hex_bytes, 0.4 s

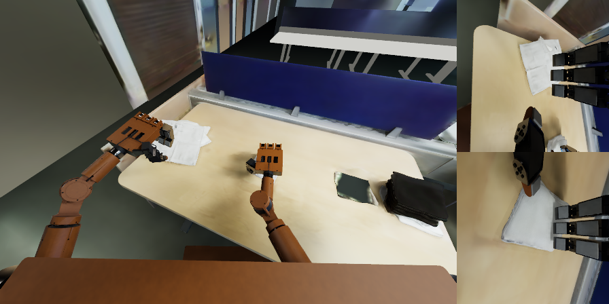R 172 694 514, 0 100 1, -90 0 -44, 59, tips -132 -49 135, -161 -115 125, -138 -145 125, -115 -171 116. L -288 502 455, 0 100 -1, -37 1 93, 59, tips -133 58 130, -152 124 128, -127 151 128, -102 175 116. Base. Head 0 49. Camera 733, 0 74 67, 100 1 0

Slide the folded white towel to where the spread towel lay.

86377F60181D80F7EE7D18008008008067FA830805800812800800800800800800800800800861800800800800800800800800800800800800800800800800800
